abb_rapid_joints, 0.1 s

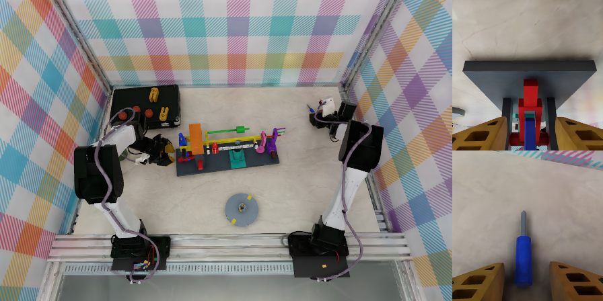R joints -18 133 79 18 -32 -22, 567 -398 17, 81 28 -51, 34 -94 2, 33. L joints 3 102 65 -48 37 -97, 331 219 68, 8 -60 -80, 99 13 0, 36. Camera -163 1 960, 50 1 -87, -1 -100 -1
T_ROB_R: MoveAbsJ [-18.2,132.9,78.6,17.7,-31.9,-21.9], vmax, fine, tool0;
T_ROB_R: g_MoveTo 33.3;
T_ROB_L: MoveAbsJ [2.6,102.5,65.4,-48.3,37.2,-96.6], vmax, fine, tool0;
T_ROB_L: g_MoveTo 35.5;

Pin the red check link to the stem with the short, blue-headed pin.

T_ROB_R: MoveAbsJ [-18.2,132.9,78.2,17.8,-31.9,-21.8], vmax, fine, tool0;
T_ROB_R: g_MoveTo 34.4;
T_ROB_L: g_MoveTo 36.4;
